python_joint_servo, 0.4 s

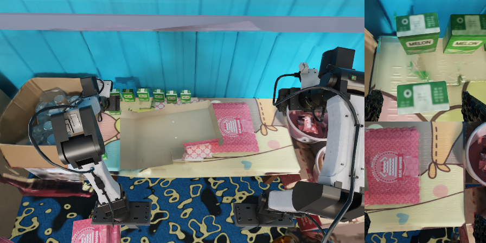R joints -14 77 99 -84 -5 -11, 277 -310 318, 47 -1 -88, -3 -100 0, 94. L joints 18 105 66 -12 12 15, 455 371 89, 65 -1 -76, -2 -100 0, 73. Camera -147 49 854, 55 -1 -83, 1 -100 1
right.servo_j([-0.244, 1.352, 1.734, -1.464, -0.095, -0.199])
right.gripper.move(0.094)
left.servo_j([0.318, 1.837, 1.155, -0.210, 0.208, 0.258])
left.gripper.move(0.073)

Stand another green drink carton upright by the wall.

left.servo_j([0.303, 1.867, 1.123, -0.145, 0.177, 0.219])
left.gripper.move(0.063)
